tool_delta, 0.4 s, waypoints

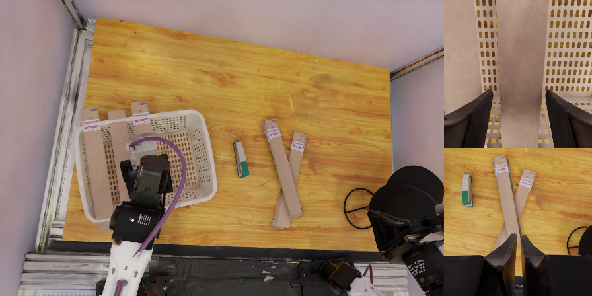R 412 464 -67, -6 60 80, 100 -1 9, 4. L -60 714 16, -11 86 49, 98 1 20, 56. Camera 827, 19 97 14, 98 -19 0

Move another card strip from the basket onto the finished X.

R500500500500500500501 L502501499500503501501
